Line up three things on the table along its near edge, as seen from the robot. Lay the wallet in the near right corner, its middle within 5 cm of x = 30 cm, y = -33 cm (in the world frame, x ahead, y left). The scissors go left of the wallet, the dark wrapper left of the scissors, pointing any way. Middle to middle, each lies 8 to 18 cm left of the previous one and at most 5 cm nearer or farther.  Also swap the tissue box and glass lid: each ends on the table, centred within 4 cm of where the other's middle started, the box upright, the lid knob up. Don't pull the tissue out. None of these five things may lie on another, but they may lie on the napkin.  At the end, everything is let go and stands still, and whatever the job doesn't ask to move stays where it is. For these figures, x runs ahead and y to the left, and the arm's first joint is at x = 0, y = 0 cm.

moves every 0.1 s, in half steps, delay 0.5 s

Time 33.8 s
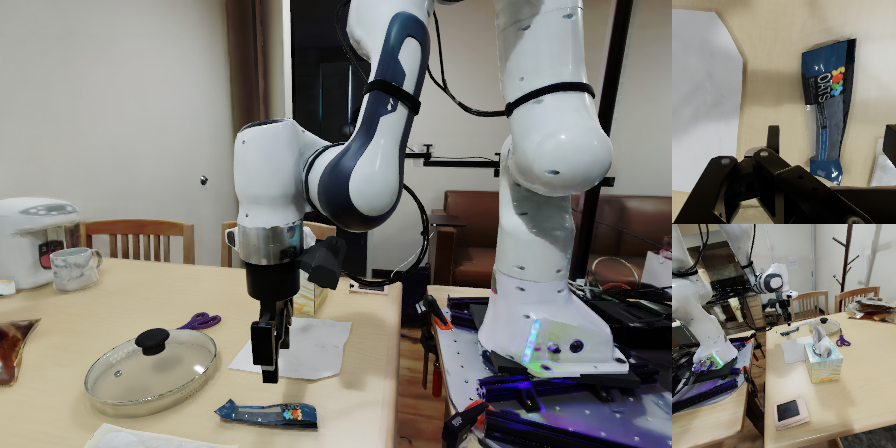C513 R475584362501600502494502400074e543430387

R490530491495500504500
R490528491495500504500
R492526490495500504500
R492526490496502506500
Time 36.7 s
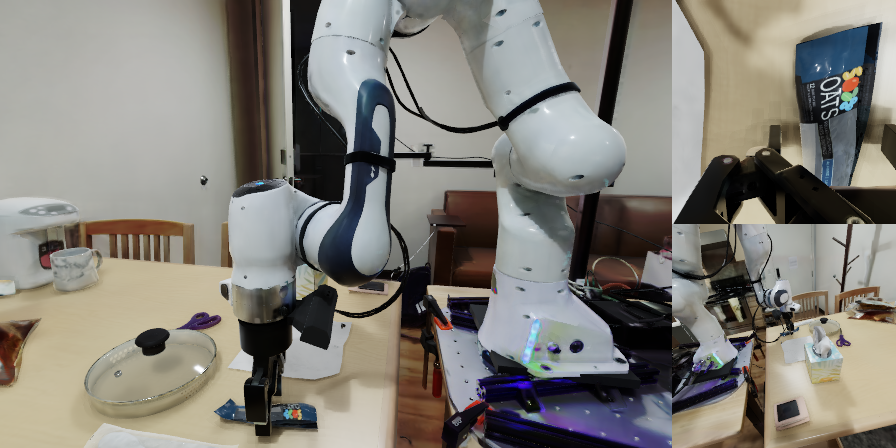C513 R472601360500600500495500400071e527441387

R501496502500500500460
R501498502500500500460
hold
hold
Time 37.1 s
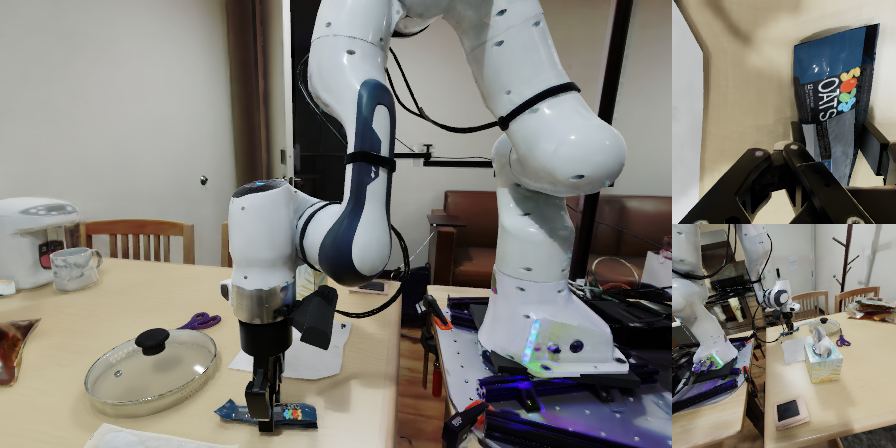C513 R472601360500600500495500400044e527441387

hold
hold
hold
hold
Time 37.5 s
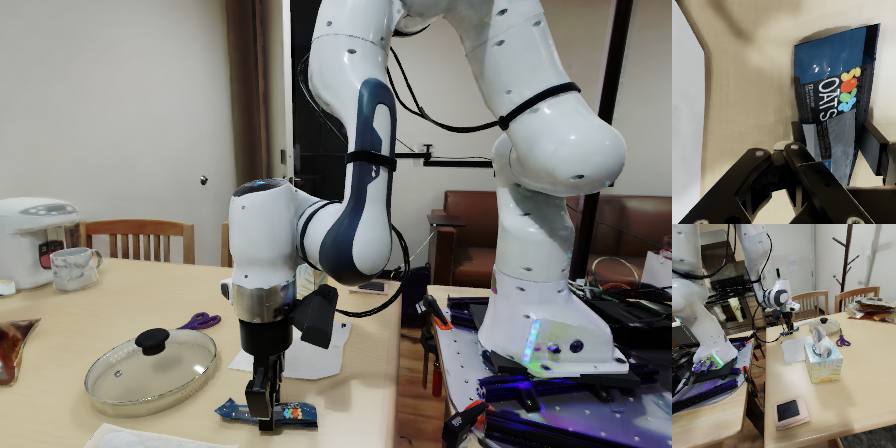C513 R472601360499600500495500400044e528440387

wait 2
R501474502
R503446503
R515430518501502497490
R529422534
R546432552501502497490
R556446561
R564462566501502497490
R565472568
R562478567502500499490
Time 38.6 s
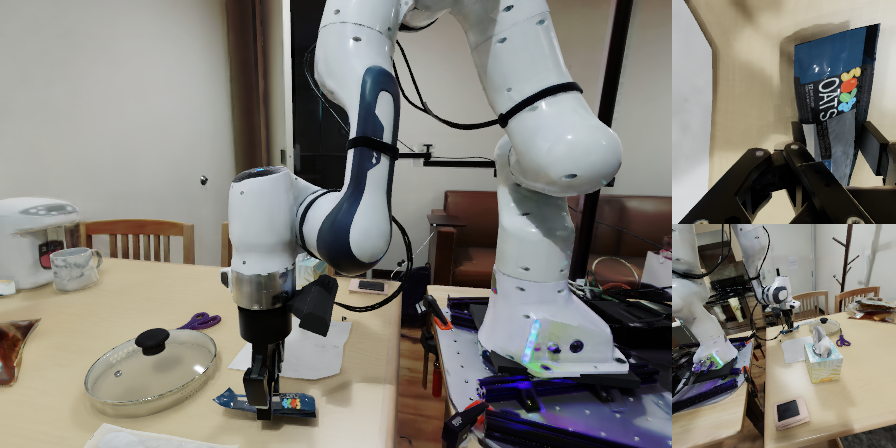C513 R472594361499600499493499400044e533436389

R559482564501500502490
R556486563499502503490
R554488562
R552492562499502504490
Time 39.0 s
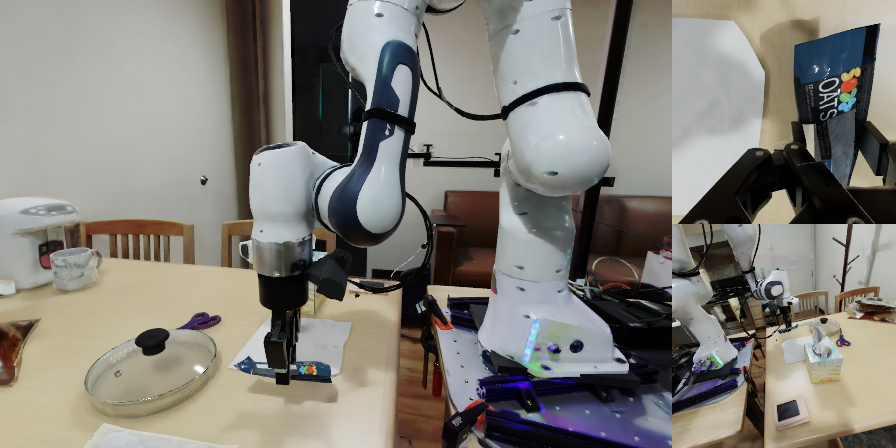C513 R480588371500600500490500400044e543430391

R548494564
R548498564499500504490
R546500564499500504490
R545506567499502504490
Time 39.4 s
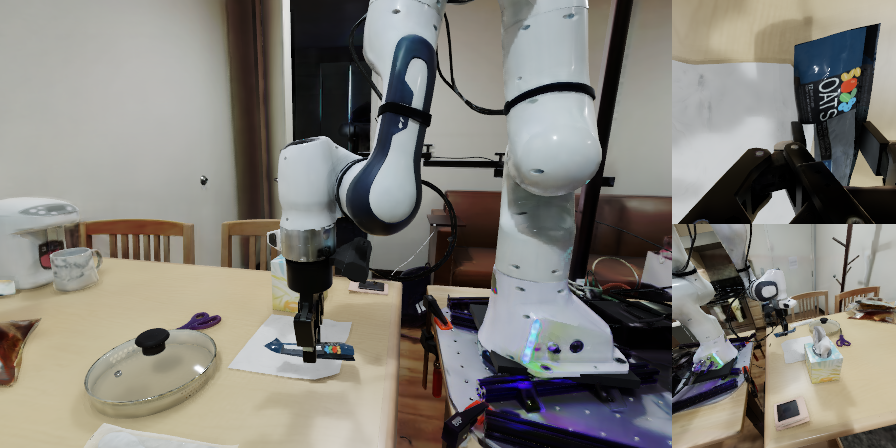C513 R489587382502600500488500401044e550427391

R545512567
R528510548
R522520539
R513526531501498504490
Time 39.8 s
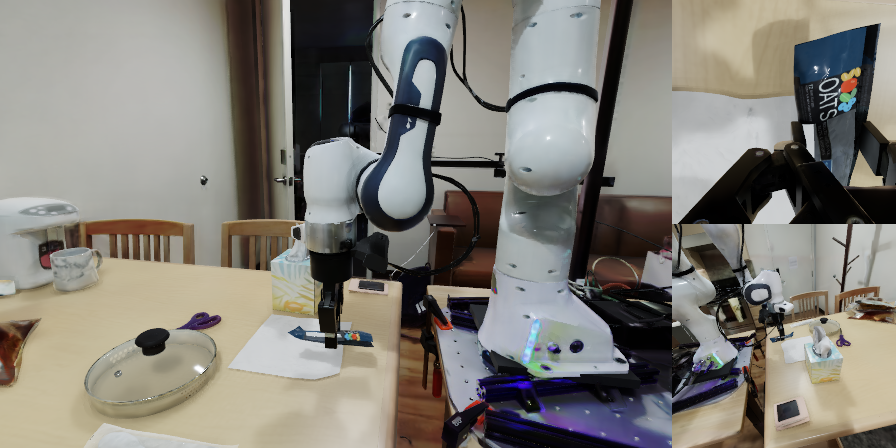C513 R498587392502600500486500401044e555425392

R512532528
R506530511
R497534497
R490534489
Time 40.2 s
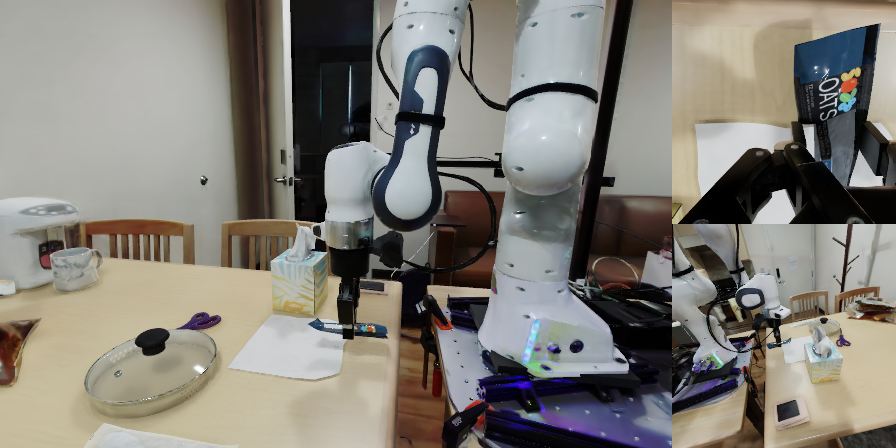C513 R505589401501600500484501401044e556425394

R485536488
R482534492
R480534497
R478534499
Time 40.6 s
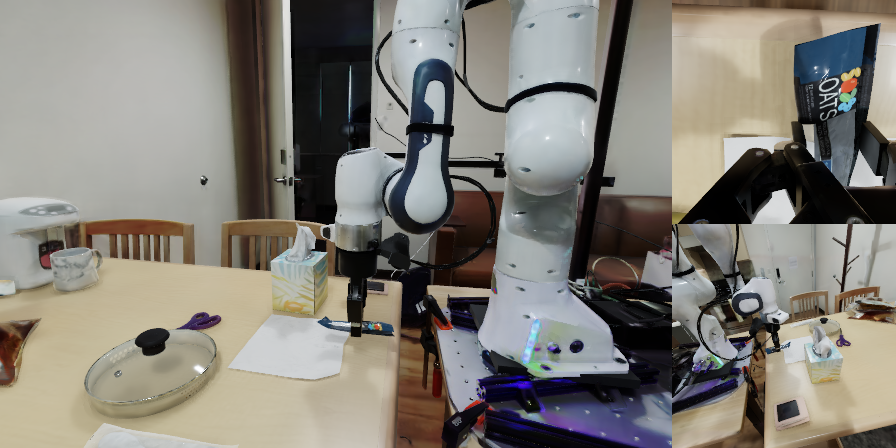C513 R509592406500600501484501401044e554426398

R479534501
R481532500
R481526500
R481520500
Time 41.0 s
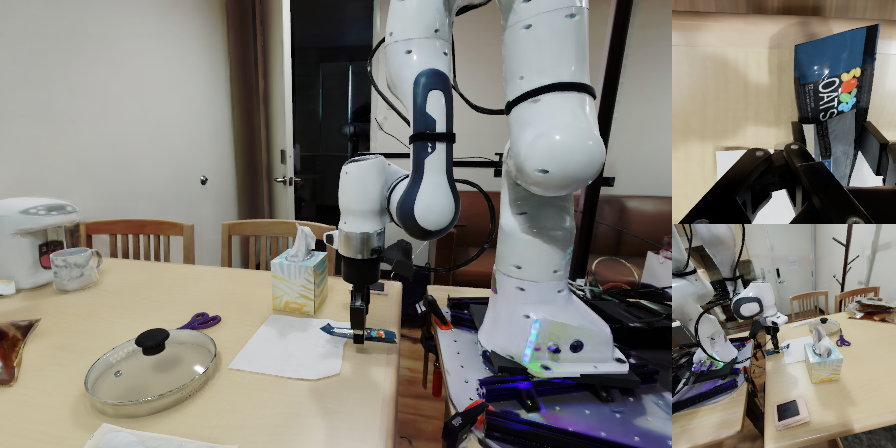C513 R509595404500600501484501401044e549428399

R481516500
R482512502
R484512502
R485510501
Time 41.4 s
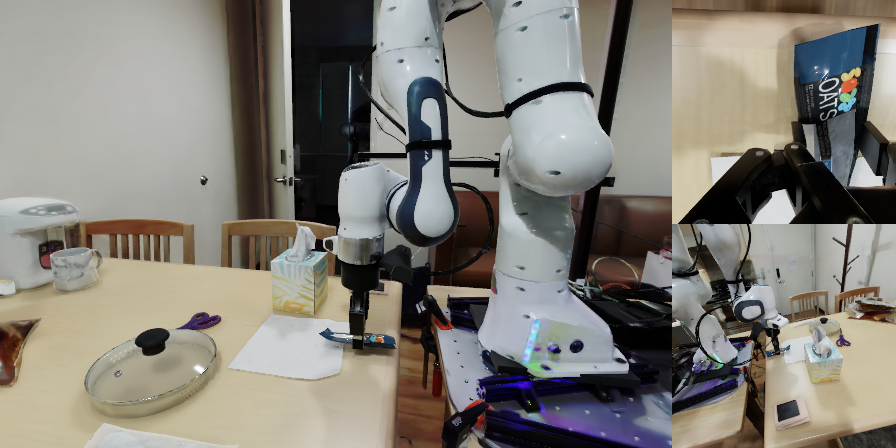C513 R509597404500600500484500401044e545430399

R491510499
R496506499
Re497502510
hold
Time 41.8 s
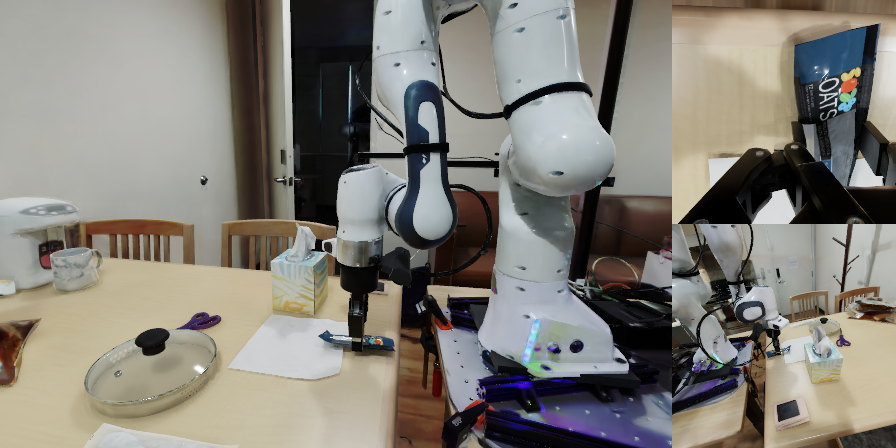C513 R508598404500600500484500401044e543431399

R501496504
R502496506
R502496506
R503498503
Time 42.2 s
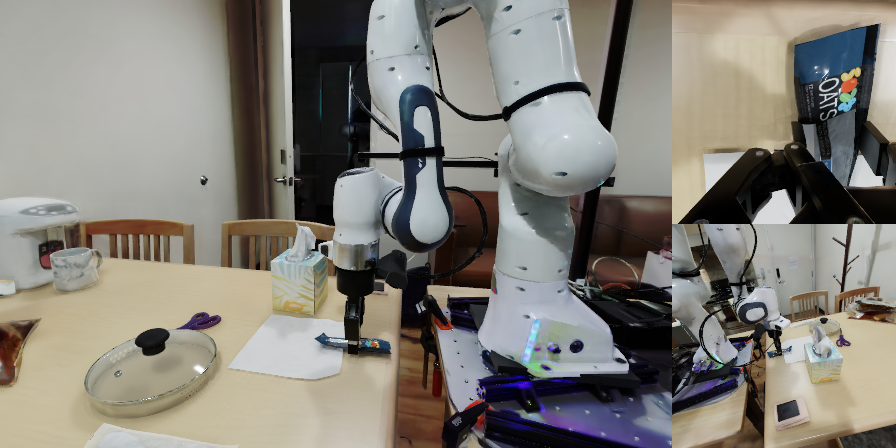C513 R507600404500600501485501401044e541432399

hold
hold
hold
hold
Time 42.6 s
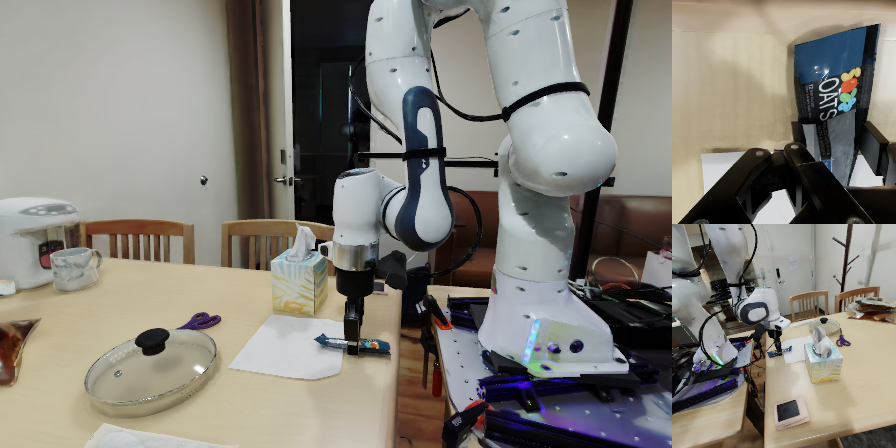C513 R507600404500600501484501401044e540433400

hold
R499496498500502500536
R500496500500502500536
R500494500500500500536
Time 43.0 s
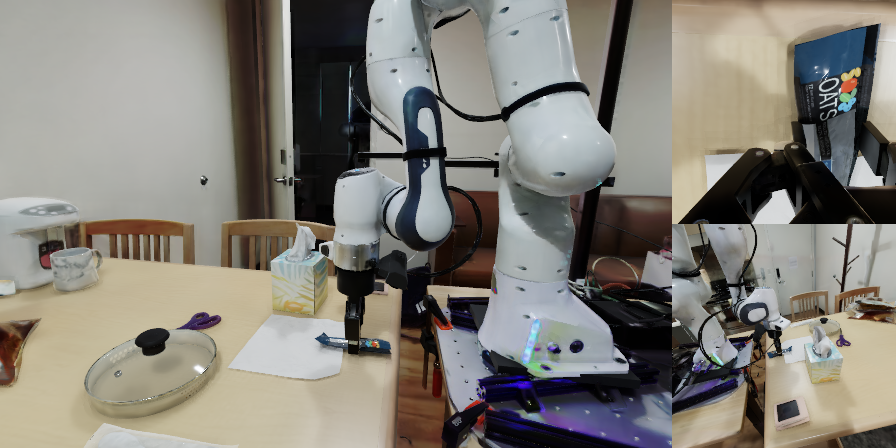C513 R507600405500600501484500401044e541433400

R501492502500500500528
R501464502500500500519
R501438502501500497510
R479426507
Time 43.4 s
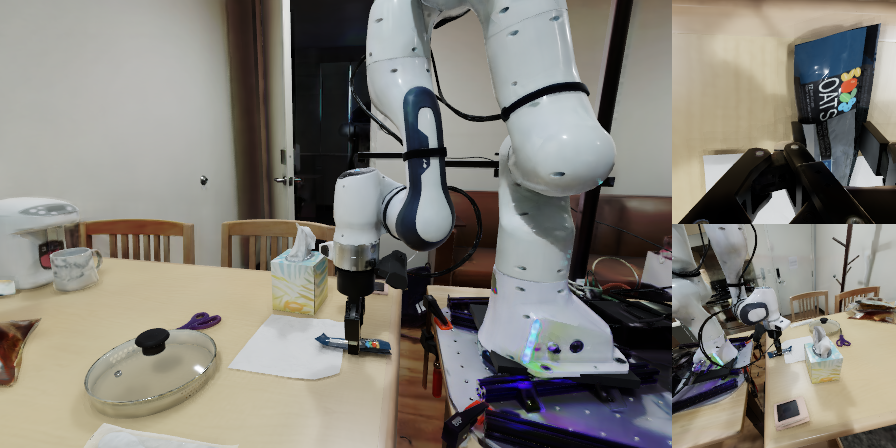C513 R507600404500600500484500401052e541433400

R467422514e597454455
R452430515
R442444510504494499500
R431458508502494499500
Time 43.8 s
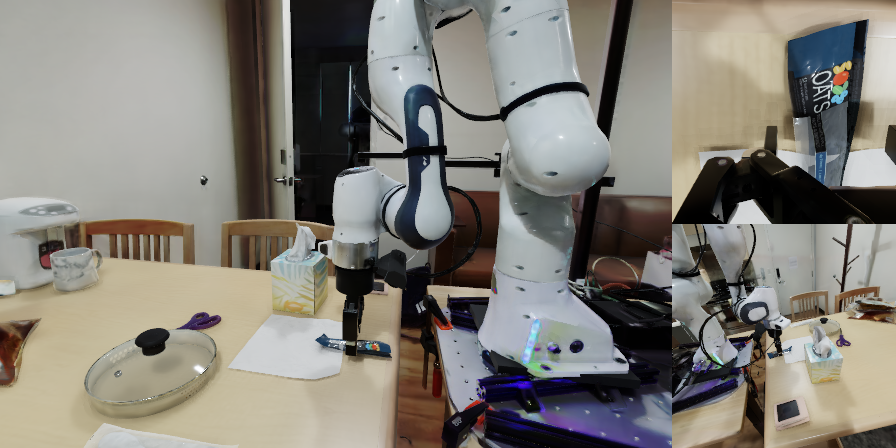C513 R505597403499600499483499401080e545431401

R420468503
R415476500
R411480495
R408486486495498498500
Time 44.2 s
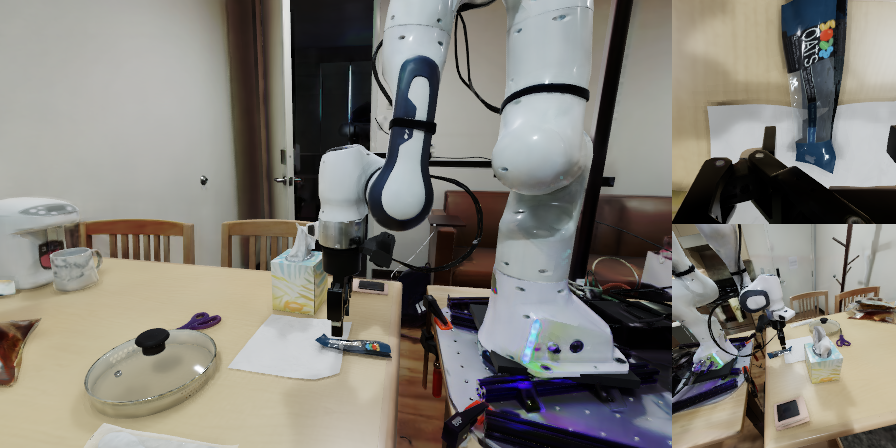C513 R497587405499600501482501402080e554426398

R407490476492498496500
R406492468494498496500
R406492461494500496500
R407492459494500496500
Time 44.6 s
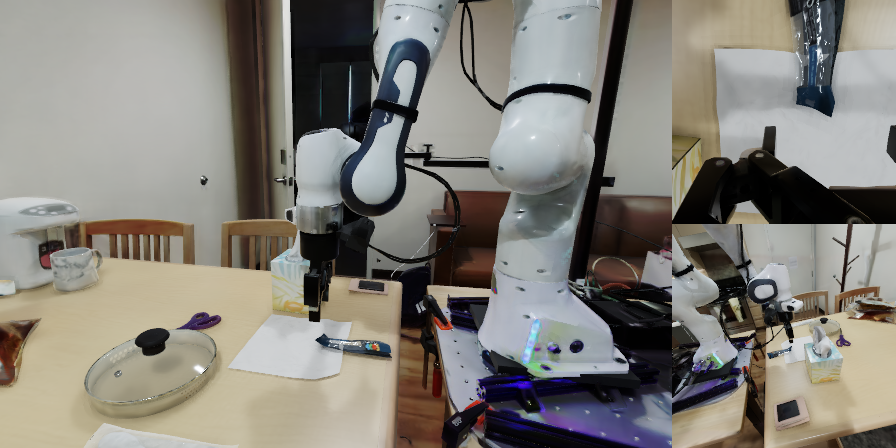C513 R486581407498600503483503401080e555426396

R406492457494500496500
R406494457495500498500
R406494457
R408496456496498495500
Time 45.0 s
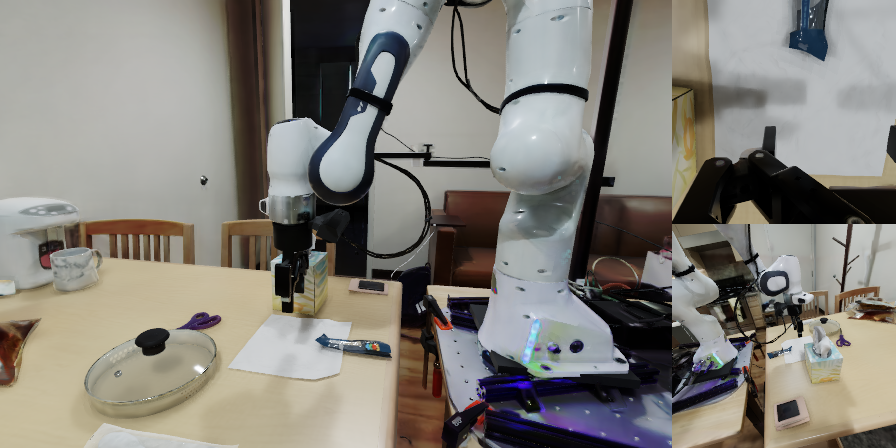C513 R473577406498600503484502401080e552427398

R410496456496498495500
R407496454496500495500
R407498454496500495500
R409498454496500495500
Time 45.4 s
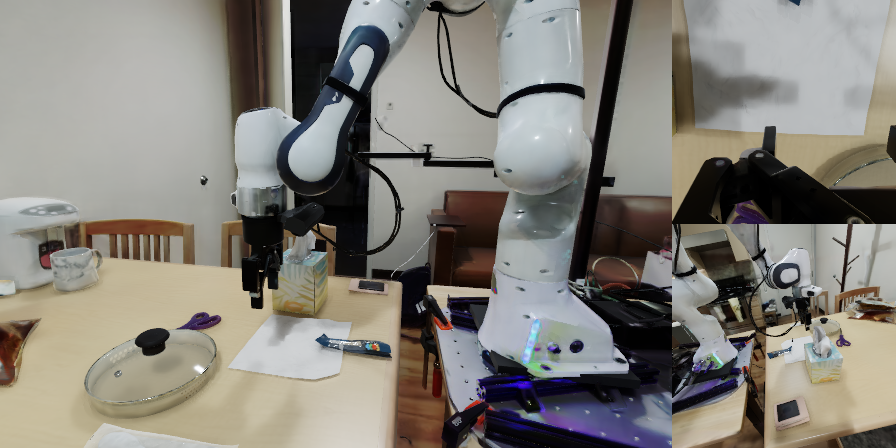C513 R460573402498600502483502401080e547429400

R409500454
R410502456
R410502456
R414504456
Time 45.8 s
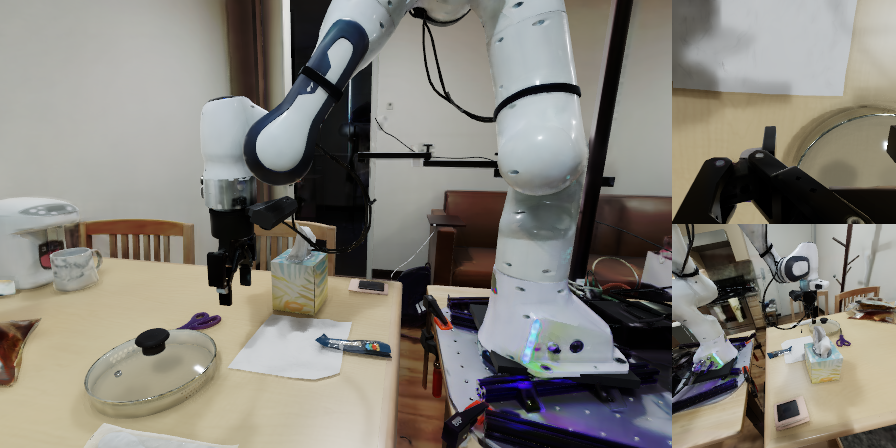C513 R447569397498600502483502401080e542432402

R422508460
R434512464
R455518474
R462518477
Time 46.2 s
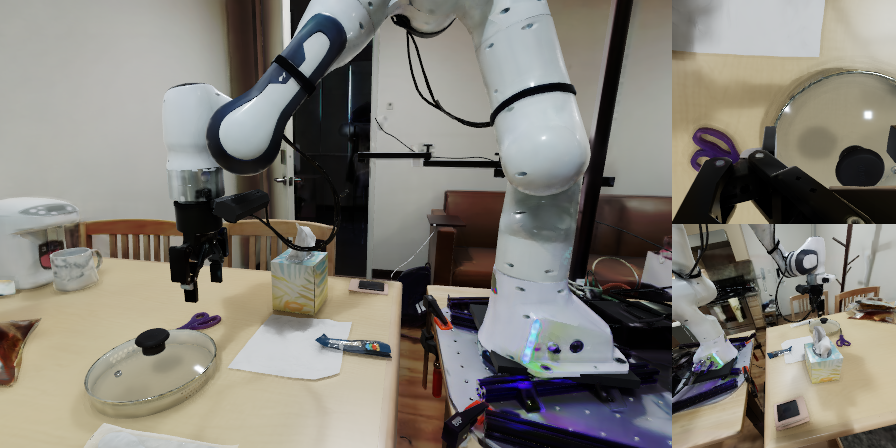C513 R435565392498600501483501401080e536436402

R467518478
R470516477
R473516478
R476518479
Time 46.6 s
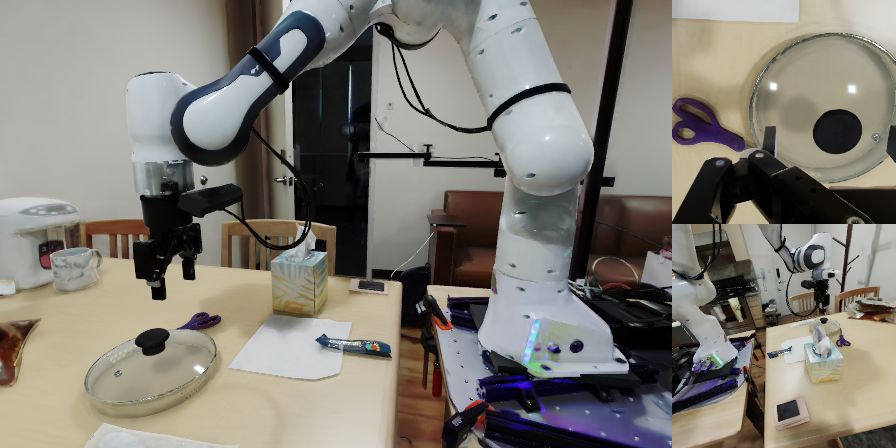C513 R425563388498600501483501401080e530440403

R478520480
R478520480
R480520480
R485520482
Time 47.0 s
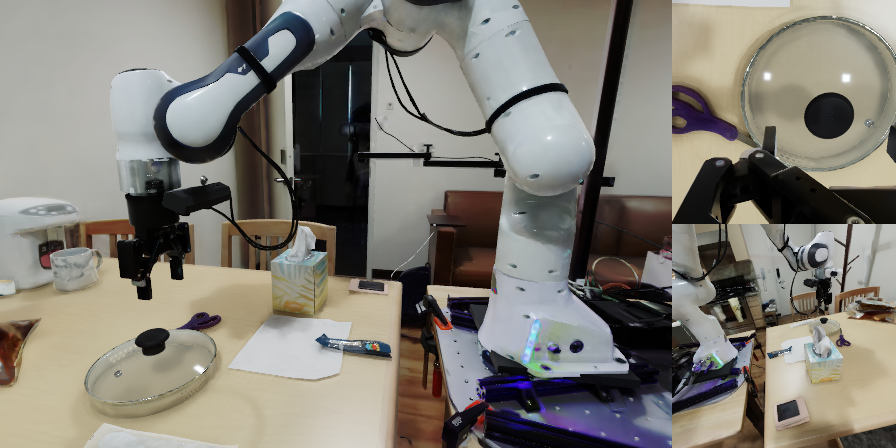C513 R421562386498600501483500401080e528442403

R490522484
R495524487
R497524486
R498520488
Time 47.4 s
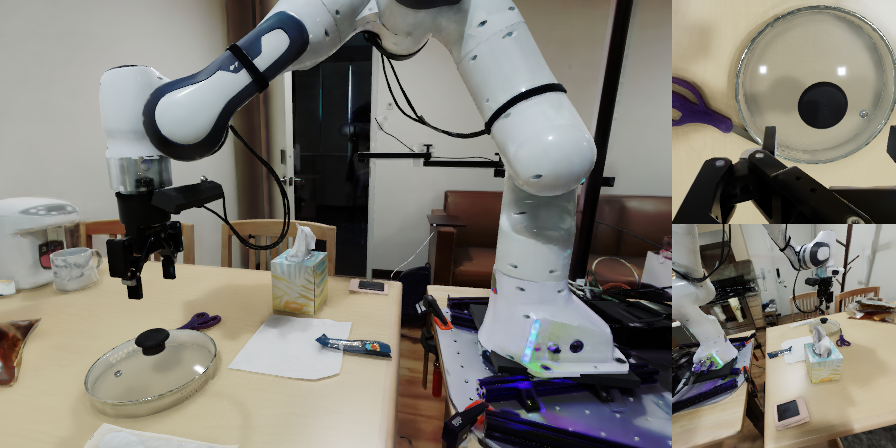C513 R418561385498600501483500401080e526444403

R497514491
R499506496
hold
R501496502
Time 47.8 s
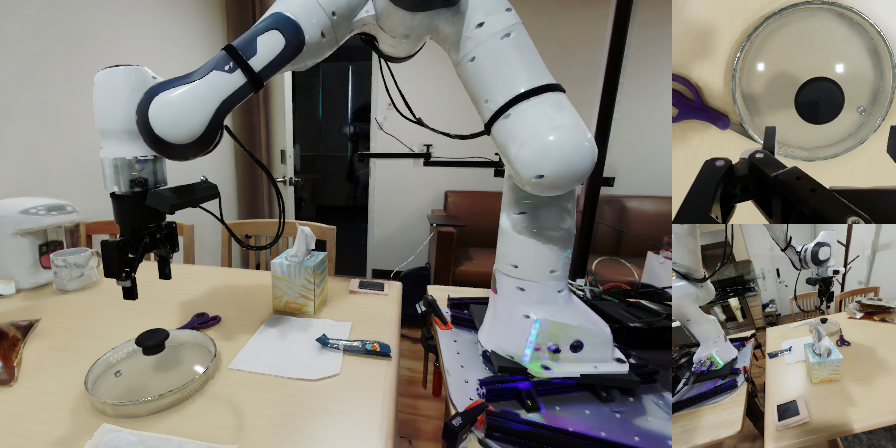C513 R418563384499600501483501401080e524445402

R503496501
R502496499
R504498499
R504498499
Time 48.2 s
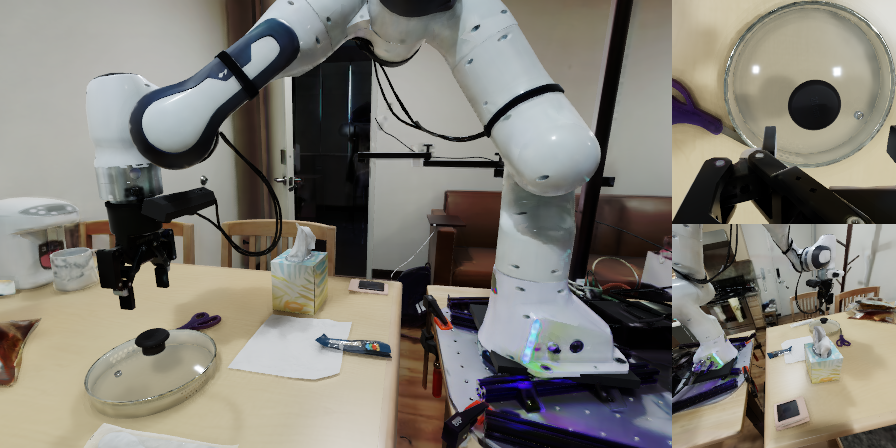C513 R417565383500600501484501401080e523447402

R504498499
R504498499
R504498499
R504498499
R504526499
R504554501
R503554501
R498568501
R491570499
R489568500500498506500
R489554498500498506500
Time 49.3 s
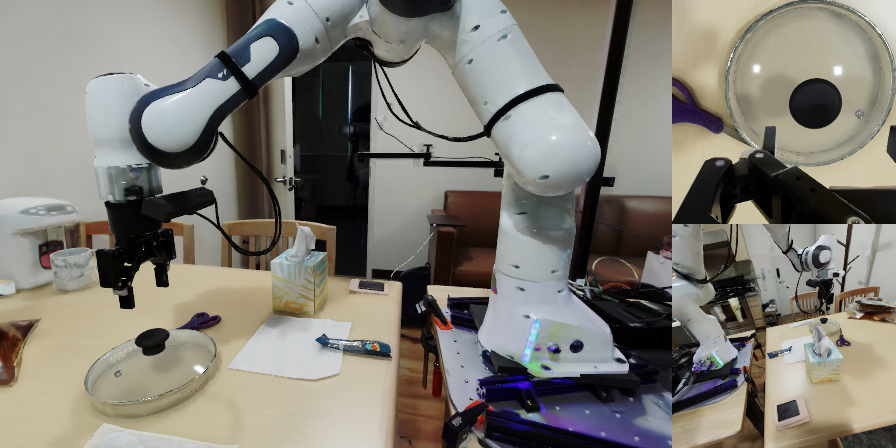C513 R418566383501600501484501401080e522447402

R489546498500500506500
R487540500503500508500
R487538500503500508500
R489536500503500508500
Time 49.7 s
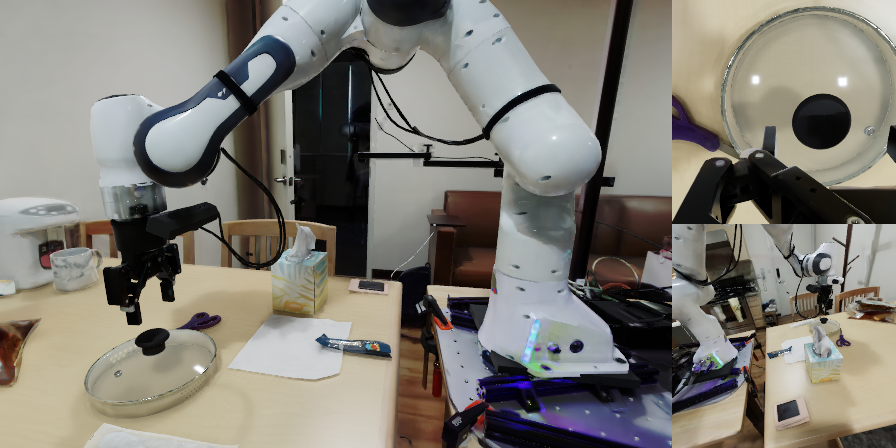C513 R419574383503600500483500401080e520450403

R489534500502498506500
R489532500502498506500
R489532500502498506500
R487532498502500506500
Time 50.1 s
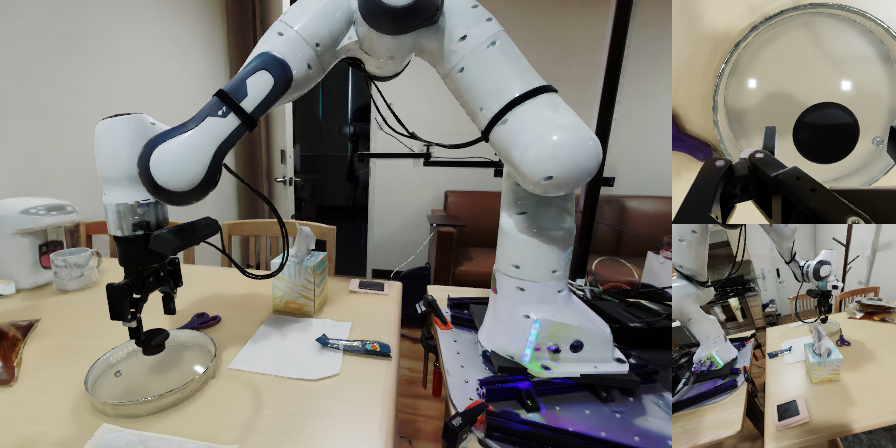C513 R419579383503600499483500401080e518453403

R487526498502500506500
R485520499502500506500
R485514499503500508500
R483512500503498508500
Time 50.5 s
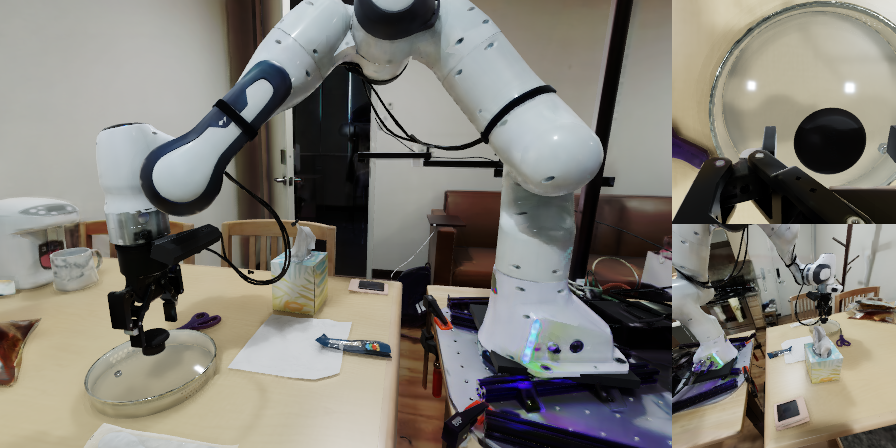C513 R419582383503600499484500401080e517454403

R483510500503498508500
R485512501502498506500
R489510500
R493508498
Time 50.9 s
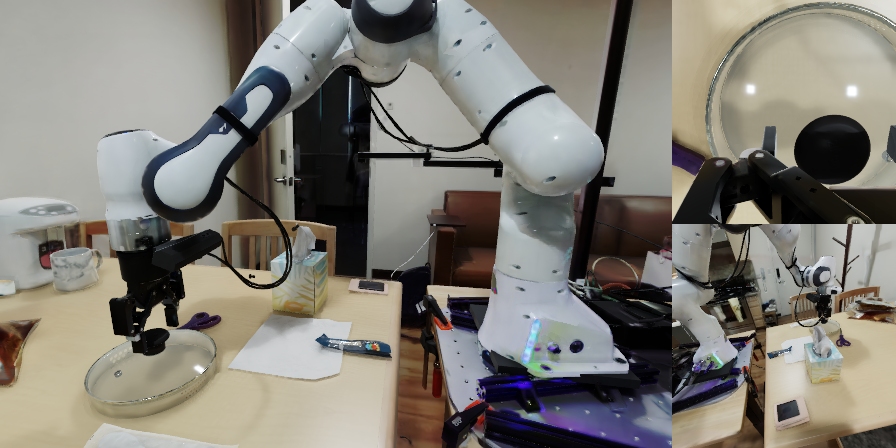C513 R419584383503600499483500401080e516455403

R494504500
R496500499
hold
hold
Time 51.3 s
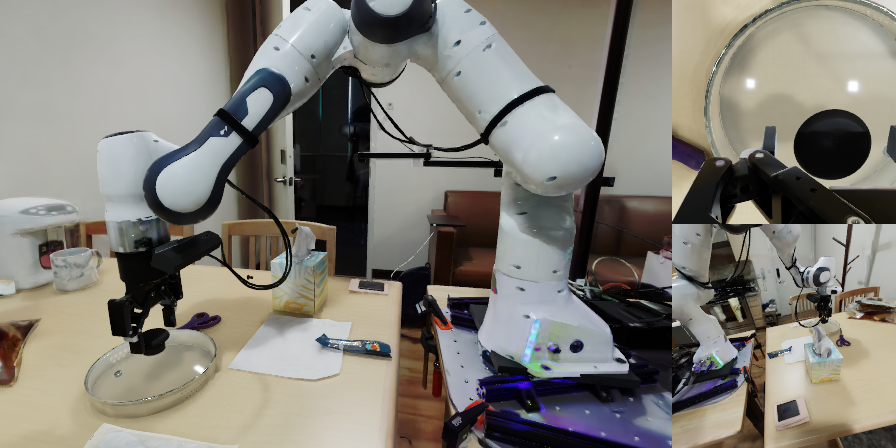C513 R418585383501600500484500401080e516455403

hold
hold
hold
R503502501500500500460
